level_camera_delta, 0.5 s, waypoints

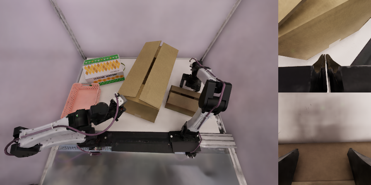R 371 773 475, 10 97 23, 94 -2 -35, 86. L -86 624 255, 68 44 58, 65 1 -76, 0. Camera 838, 0 87 50, 100 1 0

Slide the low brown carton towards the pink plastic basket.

R469489459491492505501 L500500500
